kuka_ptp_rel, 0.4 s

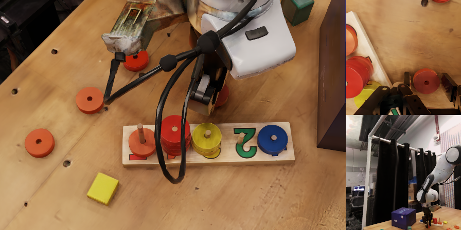R joints 11 23 -13 -118 5 140 -24, 590 -13 14, -1 -1 -100, -33 95 -1, 44. Camera 768 -289 581, -30 34 -89, 75 67 0

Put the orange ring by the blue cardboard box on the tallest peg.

PTP_REL {A1 -0.20, A2 0.04, A3 0.08, A4 0.13, A5 0.19, A6 -0.32, A7 -0.30}
GRIP(41.2)
